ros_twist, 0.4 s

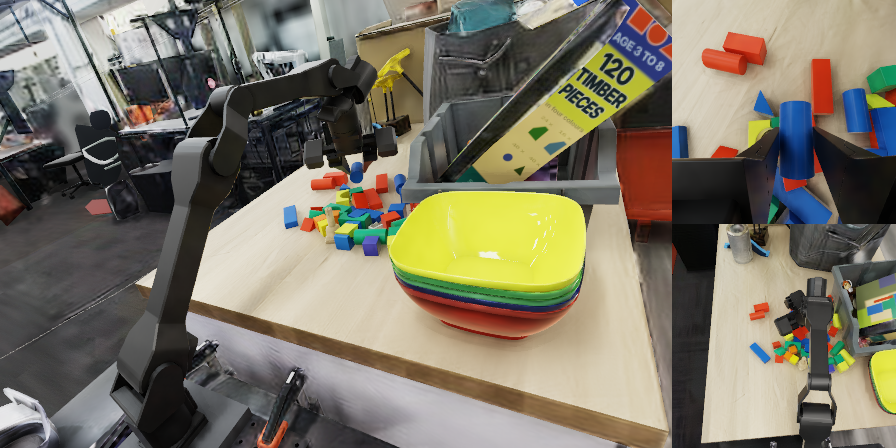R 546 -42 84, 48 23 -85, 41 -91 -2, 25. Camera -112 -412 353, 73 51 -46, 46 -86 -21

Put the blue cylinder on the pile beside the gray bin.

twist: {linear: {x: 0.000, y: -0.023, z: -0.010}, angular: {x: -0.01, y: -0.01, z: -0.02}}
gripper: {position: 0.018}
